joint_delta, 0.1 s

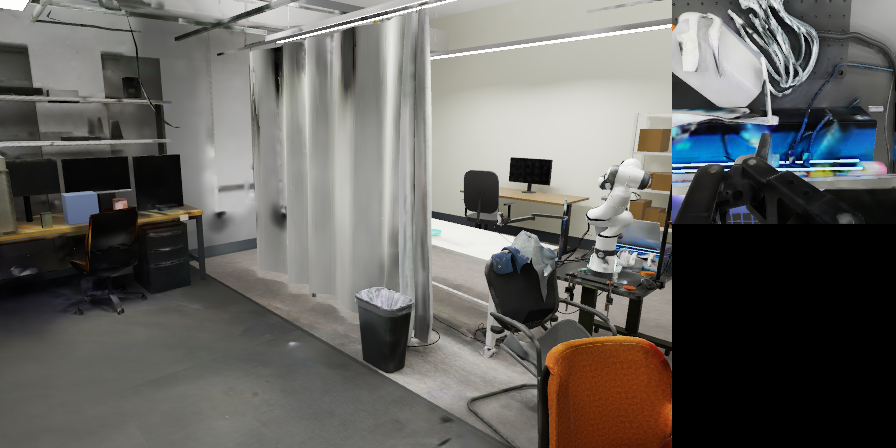R joints -146 -46 -19 -158 -14 113 27, 301 76 311, -1 1 -100, 1 100 1, 88. Camera -3102 -1090 967, 62 75 -22, 77 -64 0

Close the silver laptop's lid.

R535628461618504520456500
